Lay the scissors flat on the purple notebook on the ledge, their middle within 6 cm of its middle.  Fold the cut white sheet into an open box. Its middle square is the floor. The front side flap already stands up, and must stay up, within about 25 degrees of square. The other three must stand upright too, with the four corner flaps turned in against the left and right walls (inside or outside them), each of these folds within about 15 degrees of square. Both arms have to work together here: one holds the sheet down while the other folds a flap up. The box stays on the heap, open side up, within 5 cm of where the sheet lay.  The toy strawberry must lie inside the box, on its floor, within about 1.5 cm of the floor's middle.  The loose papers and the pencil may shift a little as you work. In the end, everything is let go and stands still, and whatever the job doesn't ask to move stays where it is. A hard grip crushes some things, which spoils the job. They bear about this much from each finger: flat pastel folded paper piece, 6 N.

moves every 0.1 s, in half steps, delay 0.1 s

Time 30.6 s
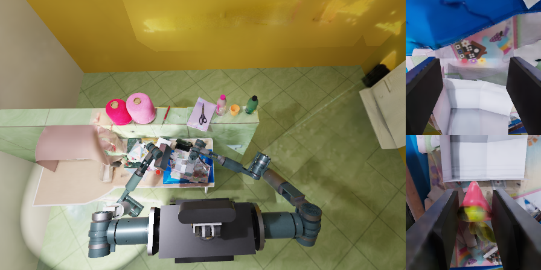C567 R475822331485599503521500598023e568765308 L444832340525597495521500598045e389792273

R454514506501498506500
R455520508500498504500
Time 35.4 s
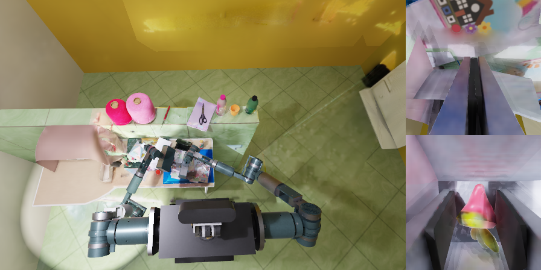C567 R464842332481598504521500598027e559765303 L455837338549587489522500597000e392794267

hold
hold
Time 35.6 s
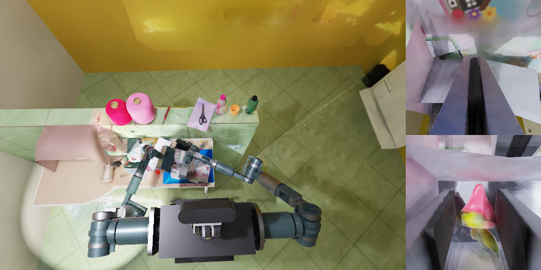C567 R464842332481598504521500598027e559765303 L456836337553584488522500598000e393794266

hold
L493498513499500488500
L484496526496502474500
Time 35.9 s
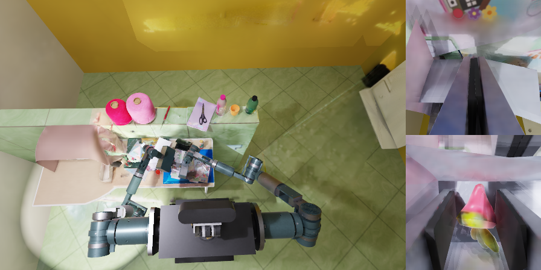C567 R464842332481598504521500598027e559765303 L457836337555583488522500598000e393794266

L489500549500498474500
L502504566504494476500
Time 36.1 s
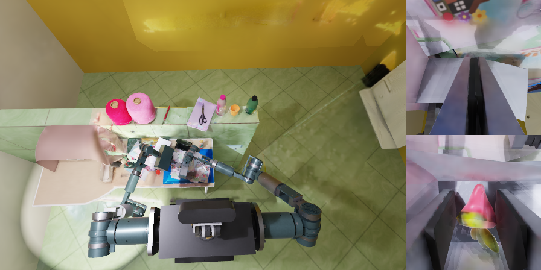C567 R464842332481598504521500598027e559765303 L455837340563577486522499597000e392793268

L515506569508494477500
L519508571510494481500
